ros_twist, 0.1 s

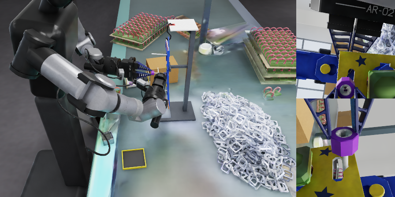R 481 21 257, 22 98 -2, 10 0 99, 4. L 411 28 263, 95 -30 -4, -10 -18 -98, 19. Camera 384 -1032 962, 1 78 -63, 100 -2 -1

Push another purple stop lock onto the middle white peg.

right_twist: {linear: {x: 0.000, y: 0.000, z: 0.000}, angular: {x: 0.00, y: 0.00, z: 0.00}}
right_gripper: {position: 0.000}
left_twist: {linear: {x: 0.020, y: 0.000, z: -0.006}, angular: {x: 0.00, y: 0.00, z: 0.00}}
left_gripper: {position: 0.007}
